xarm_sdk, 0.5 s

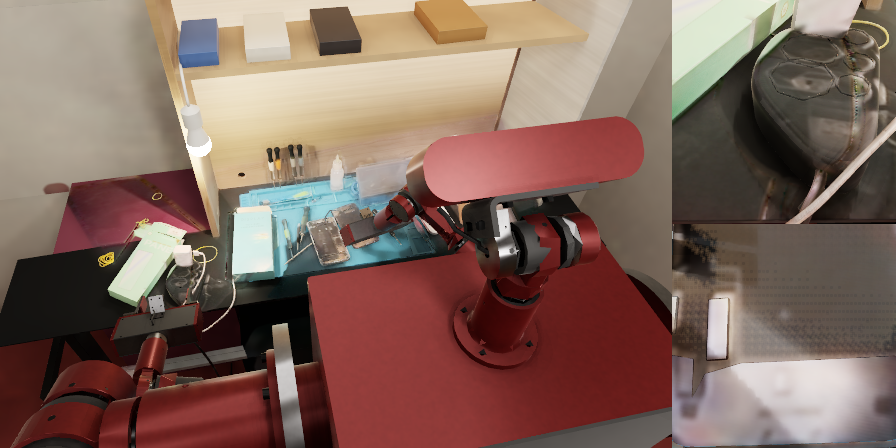R 612 -54 19, 53 12 -84, 22 -98 0, 77. L 460 425 82, 92 0 -39, 1 -100 2, 92. Camera -185 177 962, 66 -13 -74, -19 -98 0
right.set_servo_cartesian([612.1, -54.1, 19.5, -179.9, -32.6, 12.6])
right.set_gripper_position(709)
left.set_servo_cartesian([460.5, 425.0, 81.9, 177.2, -67.0, 3.2])
left.set_gripper_position(846)

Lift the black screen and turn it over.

right.set_servo_cartesian([611.0, -55.0, 31.4, -172.5, -32.5, 8.1])
right.set_gripper_position(574)
left.set_servo_cartesian([464.5, 422.9, 104.0, 166.4, -64.6, 11.6])
